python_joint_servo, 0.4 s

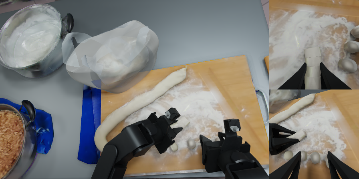R joints -31 12 49 -98 -43 -33 52, 486 19 81, 59 48 -64, 36 -87 -32, 50. L joints 24 -17 -16 81 29 -33 -58, 512 119 29, 48 -52 -71, -73 -69 1, 21. Camera 358 17 747, 31 33 -89, 23 -94 -27
right.servo_j([-0.534, 0.216, 0.847, -1.703, -0.752, -0.577, 0.913])
right.gripper.move(0.050)
left.servo_j([0.420, -0.291, -0.277, 1.417, 0.508, -0.574, -1.006])
left.gripper.move(0.021)

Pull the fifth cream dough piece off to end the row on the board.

right.servo_j([-0.473, 0.064, 0.645, -1.690, -0.905, -0.697, 0.940])
left.servo_j([0.423, -0.292, -0.273, 1.424, 0.512, -0.573, -1.003])
left.gripper.move(0.020)
